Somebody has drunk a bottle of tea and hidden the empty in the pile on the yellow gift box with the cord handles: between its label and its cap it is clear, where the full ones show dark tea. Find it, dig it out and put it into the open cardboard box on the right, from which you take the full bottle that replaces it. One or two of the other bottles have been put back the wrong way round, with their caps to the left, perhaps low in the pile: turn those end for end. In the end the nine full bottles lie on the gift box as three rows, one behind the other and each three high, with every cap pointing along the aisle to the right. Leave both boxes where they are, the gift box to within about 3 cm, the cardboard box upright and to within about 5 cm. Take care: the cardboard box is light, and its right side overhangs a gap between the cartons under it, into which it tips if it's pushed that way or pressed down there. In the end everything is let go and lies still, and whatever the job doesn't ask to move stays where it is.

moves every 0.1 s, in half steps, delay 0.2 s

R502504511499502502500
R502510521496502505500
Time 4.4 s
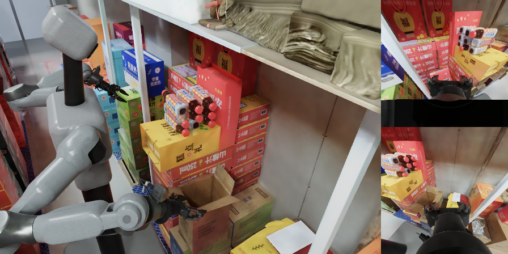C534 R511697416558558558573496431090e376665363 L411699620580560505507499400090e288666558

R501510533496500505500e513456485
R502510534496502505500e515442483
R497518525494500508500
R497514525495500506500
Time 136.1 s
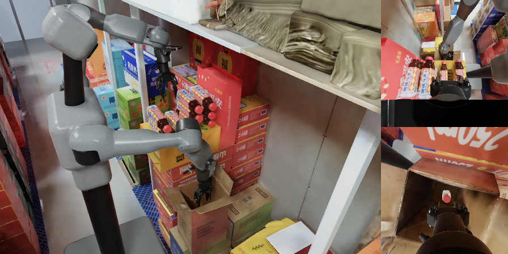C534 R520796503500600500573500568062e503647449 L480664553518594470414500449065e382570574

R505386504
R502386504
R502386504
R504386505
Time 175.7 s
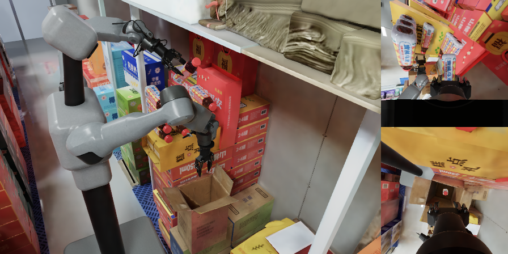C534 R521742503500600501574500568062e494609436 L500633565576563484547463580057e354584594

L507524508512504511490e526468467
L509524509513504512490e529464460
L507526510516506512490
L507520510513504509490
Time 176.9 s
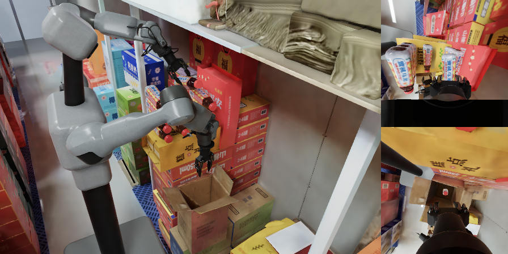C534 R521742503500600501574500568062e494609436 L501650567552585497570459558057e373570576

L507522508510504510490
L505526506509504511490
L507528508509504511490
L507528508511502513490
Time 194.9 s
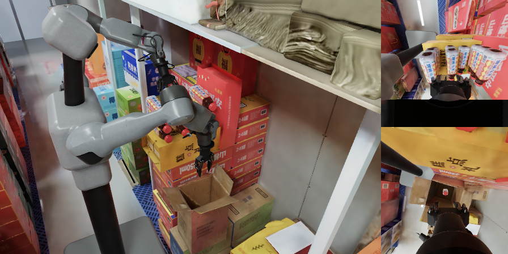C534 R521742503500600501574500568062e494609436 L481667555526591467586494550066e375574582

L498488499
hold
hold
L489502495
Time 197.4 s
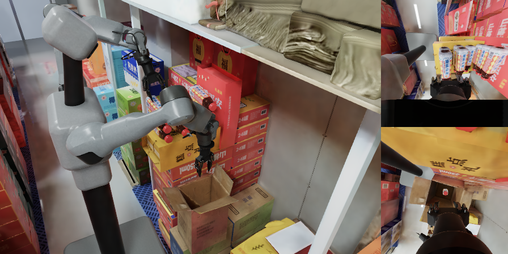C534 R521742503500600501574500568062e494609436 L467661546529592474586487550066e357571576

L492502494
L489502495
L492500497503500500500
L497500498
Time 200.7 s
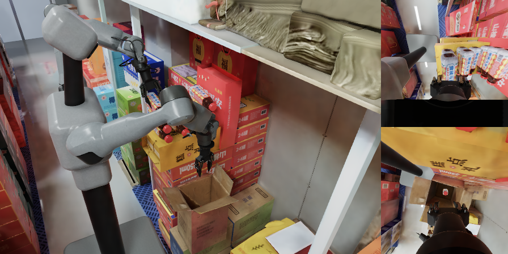C534 R521742503500600501574500568062e494609436 L463668546528593475586487549058e356572578

L504492501
L504492501
L504492501
L504492501
L504494501
L504496501
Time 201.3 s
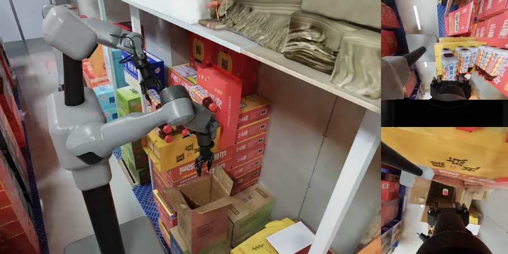C534 R521742503500600501574500568062e494609436 L464665546529592475586486549058e355572577

hold
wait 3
L511500505
L522502511
L527504514
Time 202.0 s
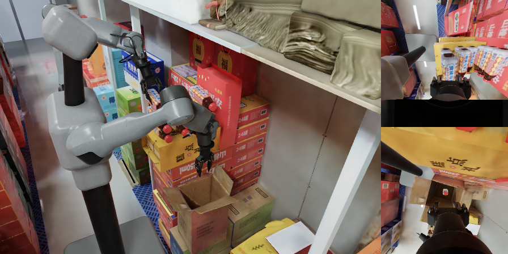C534 R521742503500600501574500568062e494609436 L465665546530592475586486549058e356572577

L527504514500500500490
L517502510
L516504512
L521504513500502500490
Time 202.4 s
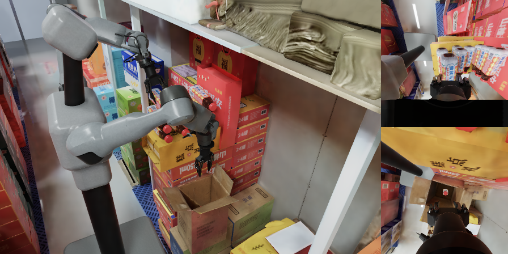C534 R521742503500600501574500568062e494609436 L470665549530592474586486550058e360572578

L524504515
L525504516
L527504514498500499490
L527504514
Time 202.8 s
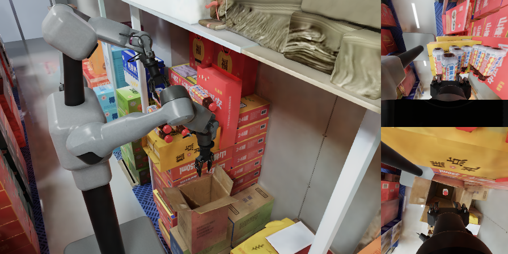C534 R521742503500600501574500568062e494609436 L473665551531591473586486549058e363572579

L525504516
L515502511
L514504508
L520506510
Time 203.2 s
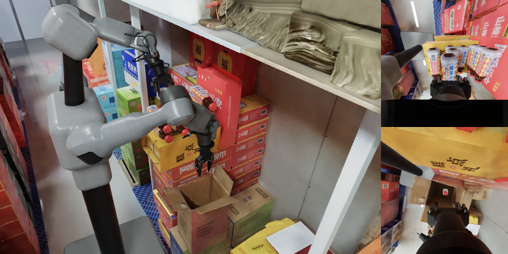C534 R521742503500600501574500568062e494609436 L479666554531591473586486550058e368572581

L525506516
L525506516498500499490
L527506514
L525506516
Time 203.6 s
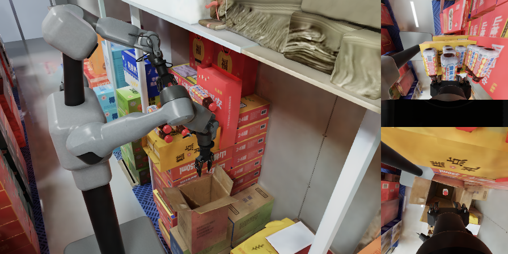C534 R521742503500600501574500568062e494609436 L483667556531591472586486550058e373573581

L527504514
L516504509
L514508508
L517514510
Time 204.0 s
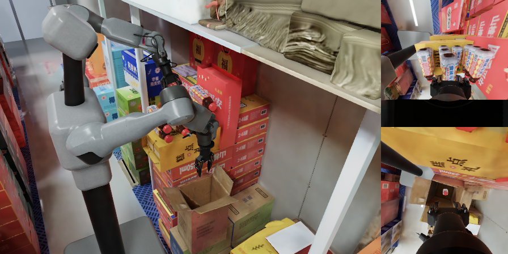C534 R521742503500600501574500568062e494609436 L488668559532590472585486550058e377574583

L522516514
L525516513
L523514512500502500490
L522514514
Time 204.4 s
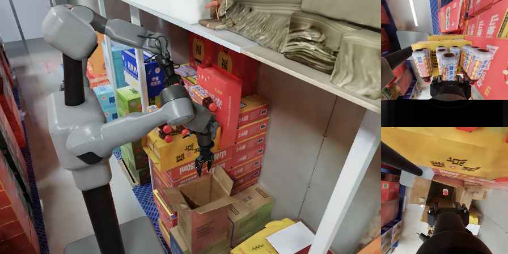C534 R521742503500600501574500568062e494609436 L492670561532590471586486550058e381575583

L521514513
L519518511
L520520510
L519522511
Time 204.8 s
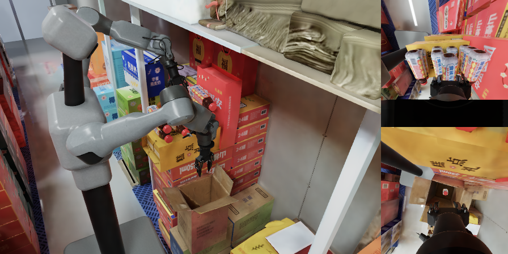C534 R521742503500600501574500568062e494609436 L496672564532590471586486549058e386577584

L519522511
L517522510
L516518509
L512520507
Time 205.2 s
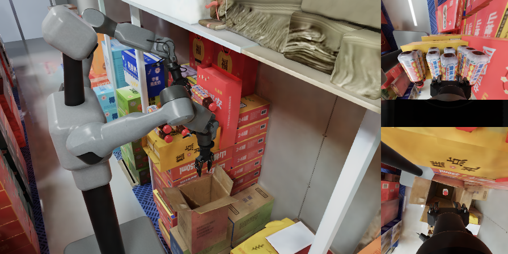C534 R521742503500600501574500568062e494609436 L500677566531590471586486549058e391579586

L511524505
L508530503
L506530505
L505530504
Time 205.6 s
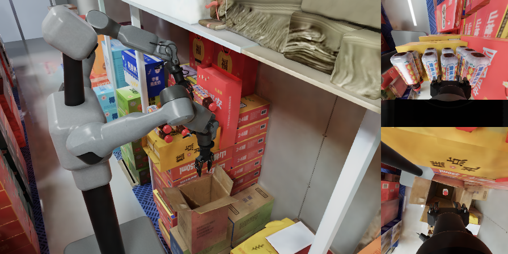C534 R521742503500600501574500568062e494609436 L502681567532590471586486549058e394581587

L503530502
L500524500
L496520499
L497518498
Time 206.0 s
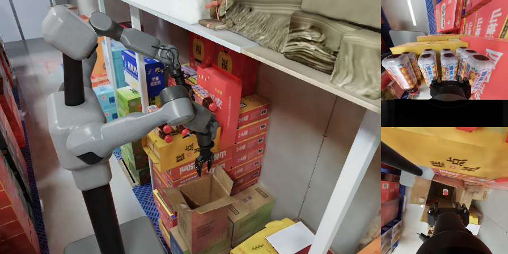C534 R521742503500600501574500568062e494609436 L504687568532590471586486550058e397583588

L497514498500500500514
L496508499500500500506
L494504498
L492508497
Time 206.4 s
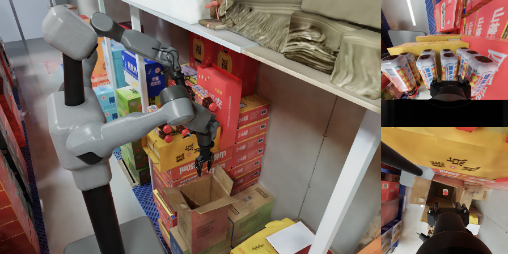C534 R521742503500600501574500568062e494609436 L504689568533590471585485550062e398583588

L492508497
L492508497
L494506498
L494480498
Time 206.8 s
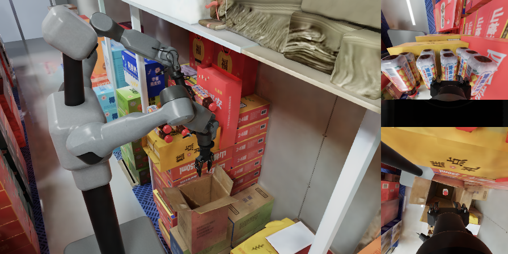C534 R521742503500600501574500568062e494609436 L504688568533590471585485550064e397583588

L494454498
L500432500
L503426500
L504452501
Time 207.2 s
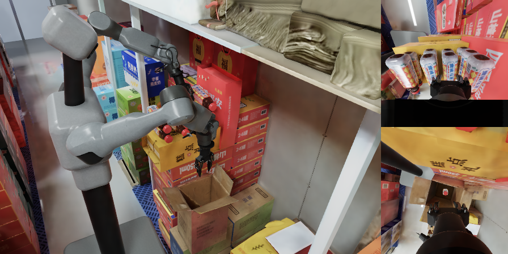C534 R521742503500600501574500568062e494609436 L503685568531590471586486549064e396582588

L504482501
hold
hold
L489500495
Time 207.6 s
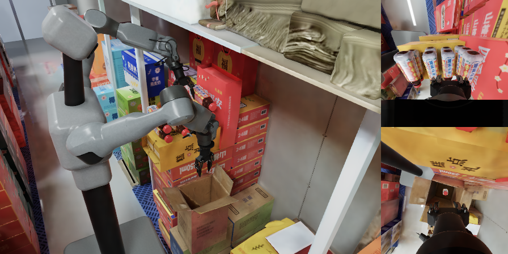C534 R521742503500600501574500568062e494609436 L503676567532590471586485549064e392579586

L479500487
L475500484
L473500486499500502500
L473500486
L473500486
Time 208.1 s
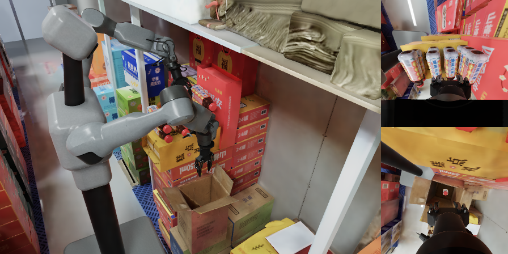C534 R521742503500600501574500568062e494609436 L499676565532590471586486549064e390578585

L472500484499500502500
L472500484
L473500486499500502500
L473500486
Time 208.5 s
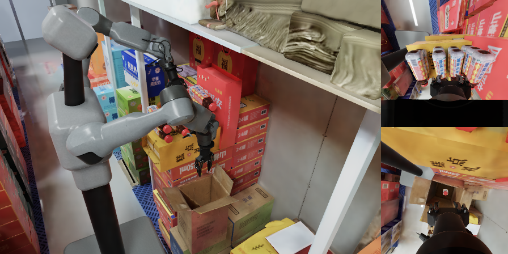C534 R521742503500600501574500568062e494609436 L494675562531590470586487549064e385577585

L475500487499500502500
L475500487
L473500486499498502500
L473500486
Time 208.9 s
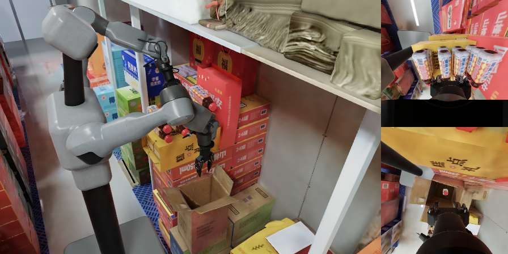C534 R521742503500600501574500568062e494609436 L489675559530590470586488549064e381576585

L473500486
L473502486499500502500
L473500483
L473500486
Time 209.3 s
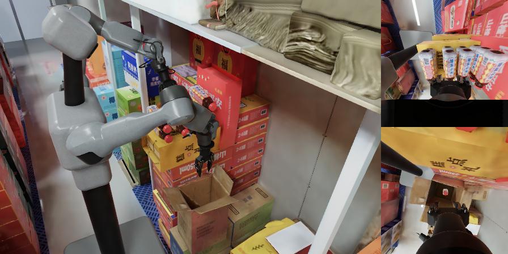C534 R521742503500600501574500568062e494609436 L484675556530591470586489550064e377575584

L473500486499500502500
L473502486
L473500486
L475500487499500502500
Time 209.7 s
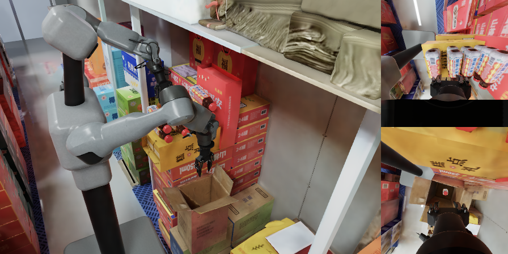C534 R521742503500600501574500568062e494609436 L478675553529591469586490550064e373575584

L478500486
L479500487
L483500490
L484500491499498502500
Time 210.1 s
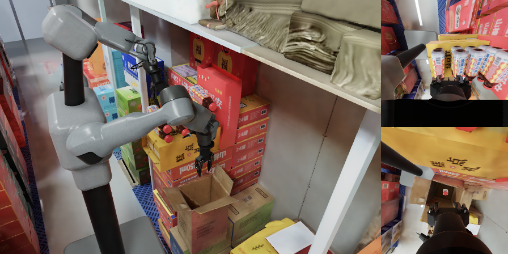C534 R521742503500600501574500568062e494609436 L474675551528591469586491550064e369574584

L486500492
L488500493499500502504
L488500493
L488500493
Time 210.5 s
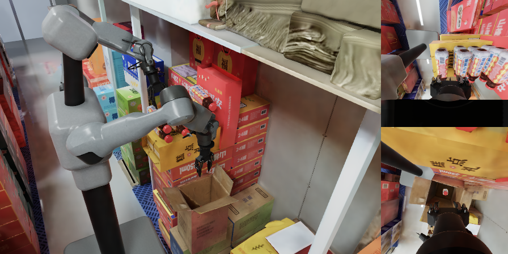C534 R521742503500600501574500568062e494609436 L471675549527591468586492551064e366574583

L489500495
L491500496
L491500496
L491500496
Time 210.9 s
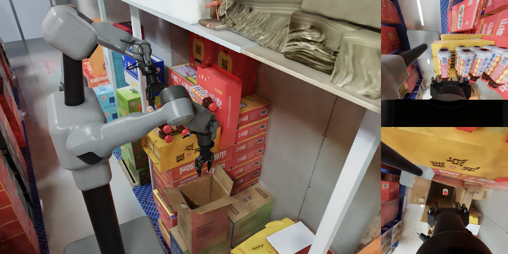C534 R521742503500600501574500568062e494609436 L469675548527591468586493550067e365574583

L492500497
L494500495
L494500495
L491500496
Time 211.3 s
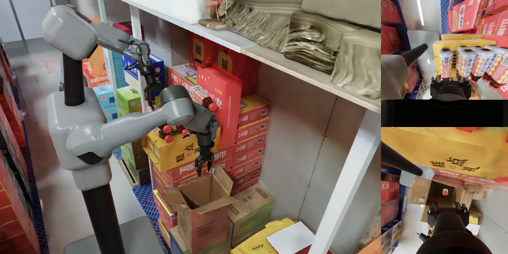C534 R521742503500600501574500568062e494609436 L467675547527591468586493550067e363574583

L491500496
L492500497
L494500495
L495500496
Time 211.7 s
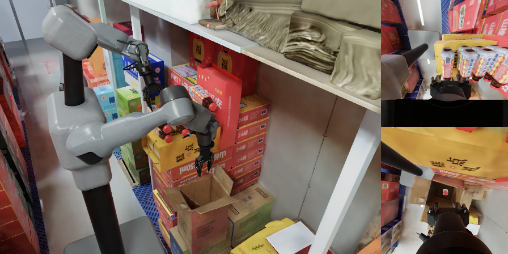C534 R521742503500600501574500568062e494609436 L465675546527591468586493550067e362574583

hold
hold
hold
hold
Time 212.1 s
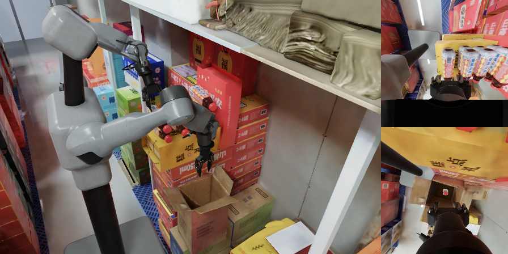C534 R521742503500600501574500568062e494609436 L465675545527591468586493550067e361574583

L496510505499500502500
L494522508
L493530510502504501500
L494520505
L498520503
L500526503
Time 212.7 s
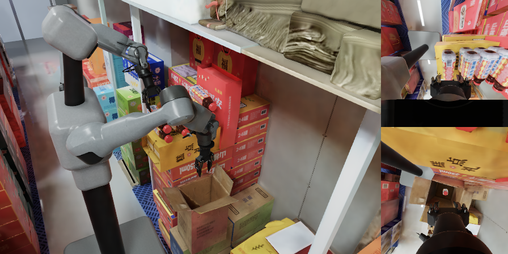C534 R521742503500600501574500568062e494609436 L464678547526591468586493550067e362575584

L497532500
L497520500
L497518500
L502524501
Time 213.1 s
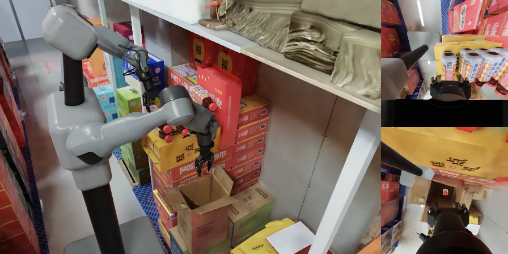C534 R521742503500600501574500568062e494609436 L464683547526591468587493549067e364576585

L498524499
L498516499
L500508500499500502471
L499504502499500502471
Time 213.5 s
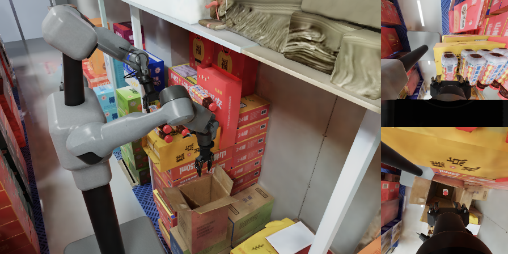C534 R521742503500600501574500568062e494609436 L464687547526591468587493549067e366576586

L499502502500500500480
L497502500500500500481
L498502499500500500481
L498502499500502500481
L500476500
L502452501
L534426518
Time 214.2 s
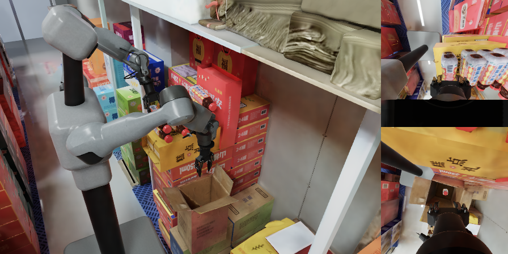C534 R521742503500600501574500568062e494609436 L464688547526591468587493549058e366577587

L562414533
L570422536
L564436532
L537464517
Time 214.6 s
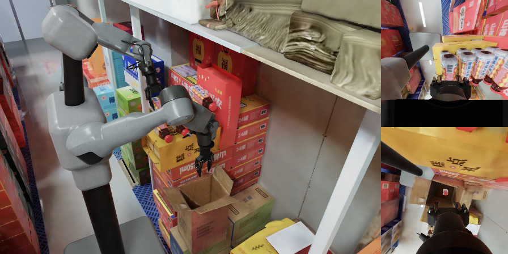C534 R521742503500600501574500568062e494609436 L468676551524591467587495548058e366575584

L520482507
L507492498
L507492498
L507492498
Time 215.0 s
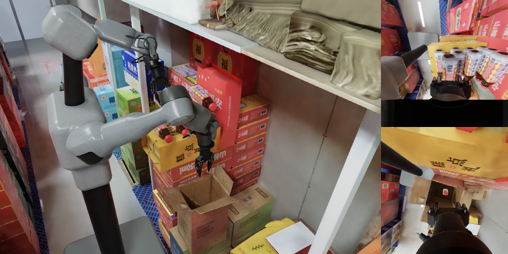C534 R521742503500600501574500568062e494609436 L474670554525591468587494549058e369574583

L506492499
L503494500
L503496500
hold
hold
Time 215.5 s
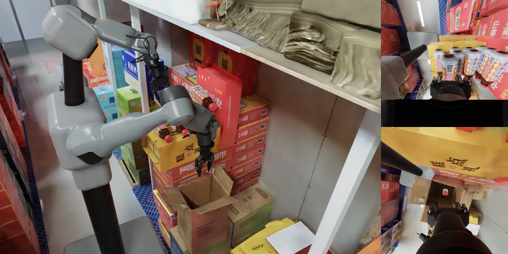C534 R521742503500600501574500568062e494609436 L474670554525591467587493549058e369574583

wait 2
L512498504
L521496508502498501490
L527496510
L527498510503498502490
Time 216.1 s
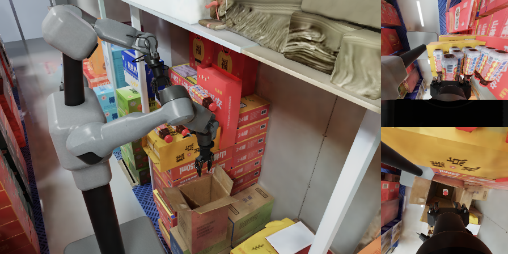C534 R521742503500600501574500568062e494609436 L475669554525591467587493549058e369574583

L519500509
L519502509
L523504509502500501490
L527506510
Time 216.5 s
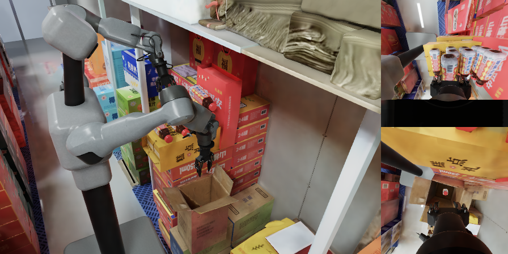C534 R521742503500600501574500568062e494609436 L480668556525592469586493550058e375573582

L528506513503500502490
L516506509
L506514505
L502526504
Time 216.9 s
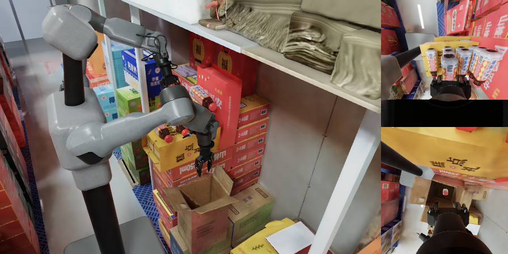C534 R521742503500600501574500568062e494609436 L485669558524592470587493550058e380573581

L499530502
L496526502
L496520502
L496514502500500500514
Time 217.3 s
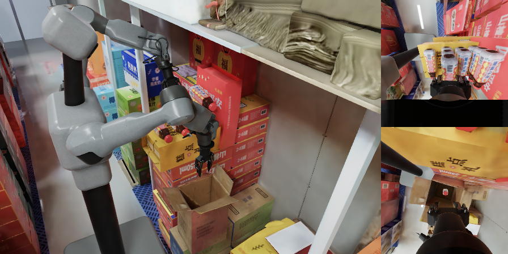C534 R521742503500600501574500568062e494609436 L487673558524593471586493550058e382574582

L496508499500500500509
L494506501500500503506
L493508500
L494508501
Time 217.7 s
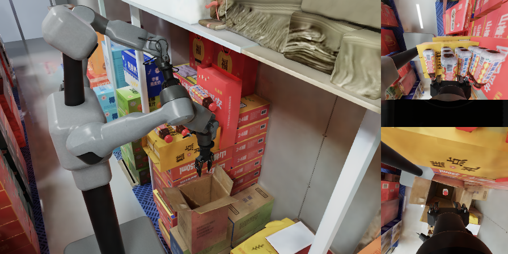C534 R521742503500600501574500568062e494609436 L487674558525592471586492550066e382575582

L496508502
L494482501
L496456499
L503434502
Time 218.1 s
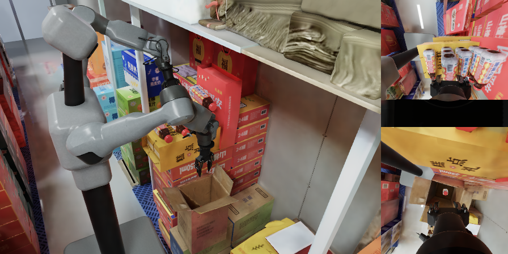C534 R521742503500600501574500568062e494609436 L486674558523593471587494550066e382574582

L503430502
L503456502
L504484501
hold
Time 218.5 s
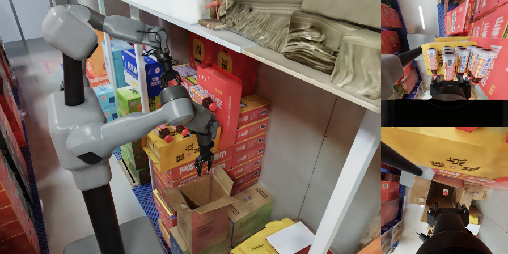C534 R521742503500600501574500568062e494609436 L486663558523593471587494550066e380572579

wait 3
L489500495498500499500
L479500487
L473502486497500498500
L473502483
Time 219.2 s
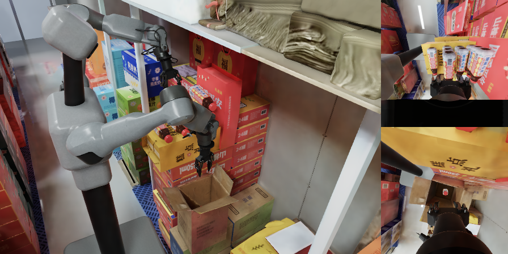C534 R521742503500600501574500568062e494609436 L485662557524593471587494550066e378572579

L483502490
L483502490498500499500
L478504486497500498500
L473504483497502498500
